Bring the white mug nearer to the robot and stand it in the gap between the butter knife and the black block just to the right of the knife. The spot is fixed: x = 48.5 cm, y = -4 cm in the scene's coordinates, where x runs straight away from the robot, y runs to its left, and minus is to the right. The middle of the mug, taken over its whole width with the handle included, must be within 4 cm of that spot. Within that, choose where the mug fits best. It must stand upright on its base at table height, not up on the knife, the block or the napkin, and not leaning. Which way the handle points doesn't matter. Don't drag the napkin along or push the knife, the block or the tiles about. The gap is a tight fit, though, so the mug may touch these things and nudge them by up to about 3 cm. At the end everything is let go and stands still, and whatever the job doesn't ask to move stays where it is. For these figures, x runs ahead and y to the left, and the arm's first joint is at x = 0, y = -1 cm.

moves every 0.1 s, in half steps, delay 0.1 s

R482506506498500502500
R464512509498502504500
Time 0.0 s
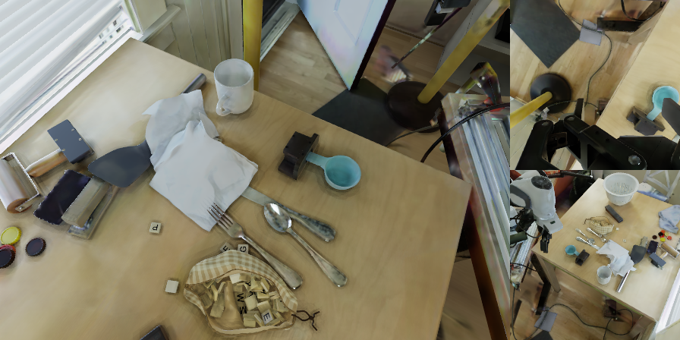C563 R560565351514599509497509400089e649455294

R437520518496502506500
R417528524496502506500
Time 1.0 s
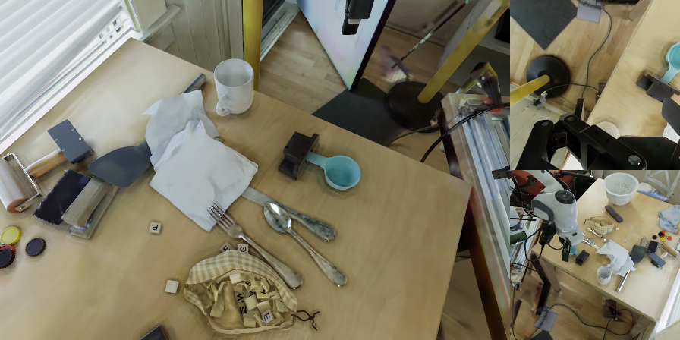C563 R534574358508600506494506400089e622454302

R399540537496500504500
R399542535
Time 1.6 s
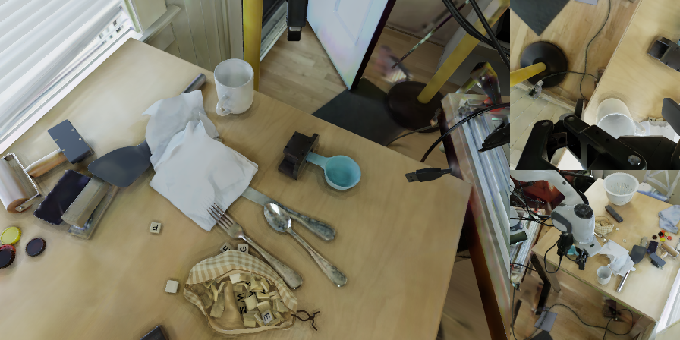C563 R515582364505600503493504400089e602460307

R397554529496498504500
R403552529496498506500
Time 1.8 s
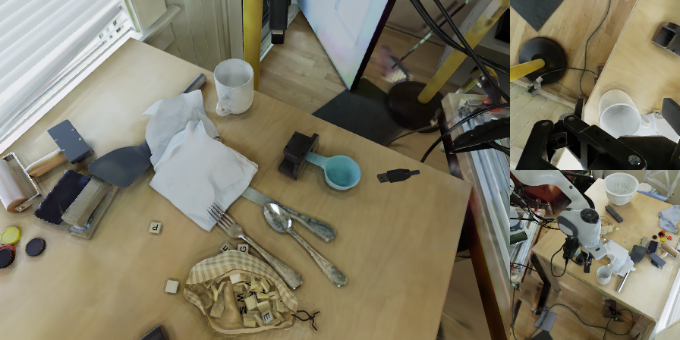C563 R508586366504600503492503400089e595464309

R425542524
R435538524
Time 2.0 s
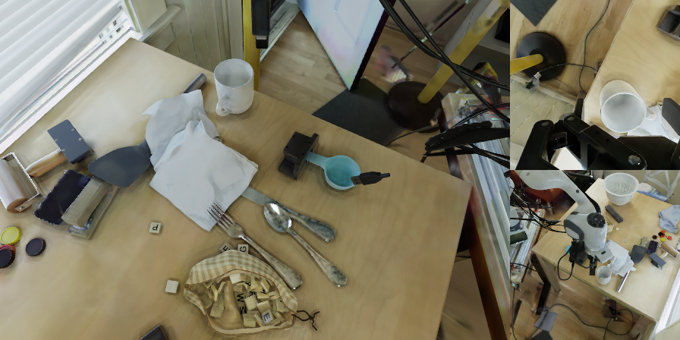C563 R501590368503600502493502400089e589468310

R445532521
R447528519496500506500
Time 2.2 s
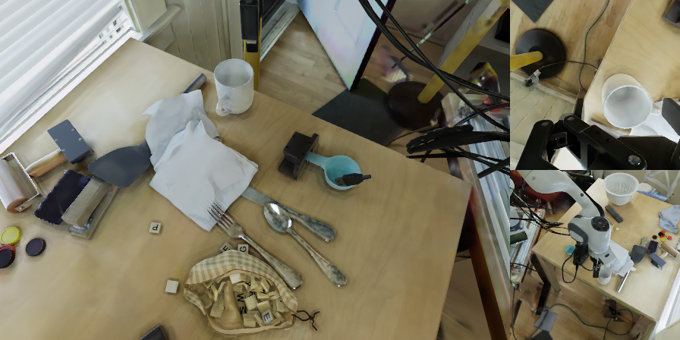C563 R499592369503600502493502400089e586470311

R454526515496500506500
R460524515496500504500
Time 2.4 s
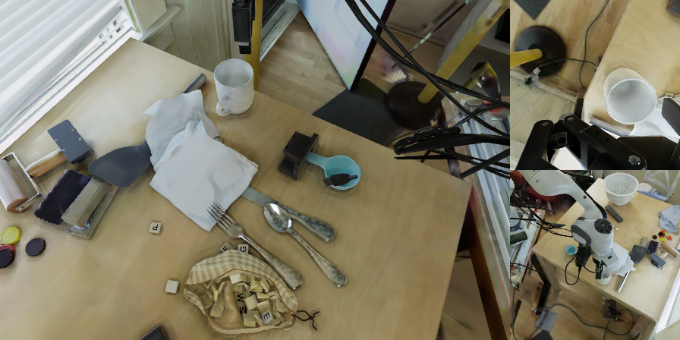C563 R496594369502600502492502400089e584472312

R468520513
R470516509
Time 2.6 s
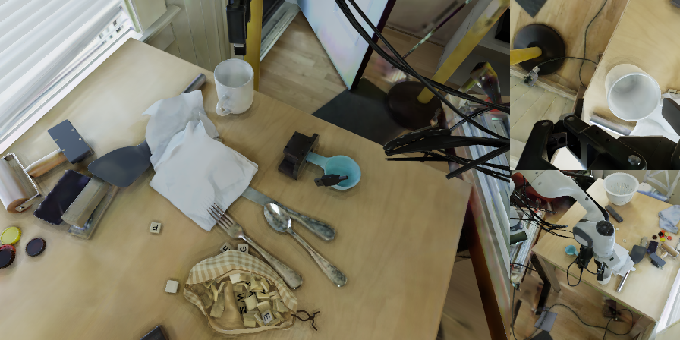C563 R494595370502600502492502400089e582474313

R472516507
R474516507
